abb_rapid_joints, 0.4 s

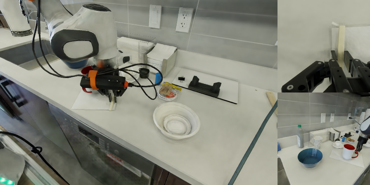R joints 12 3 -26 -157 19 163 -58, 397 -111 19, 9 5 -99, -45 90 0, 20. Camera 70 -431 411, 67 40 -62, 51 -86 1
MoveAbsJ [12.0,3.1,-26.5,-156.7,18.9,163.3,-57.8], vmax, fine, tool0;
g_MoveTo 19.9;

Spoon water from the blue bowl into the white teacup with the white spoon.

MoveAbsJ [12.0,3.4,-26.0,-156.5,19.5,163.4,-58.1], vmax, fine, tool0;
g_MoveTo 20.7;
